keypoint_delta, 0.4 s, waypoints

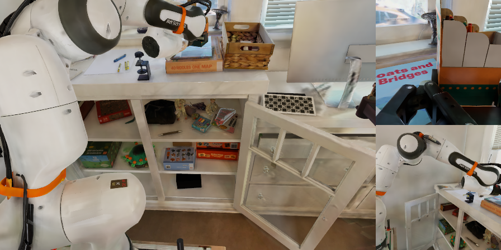R 26 323 994, 47 18 86, 88 0 -48, 57. Camera 853, -4 64 76, 100 7 0

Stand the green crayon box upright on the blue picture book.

R509521522496501499490500508
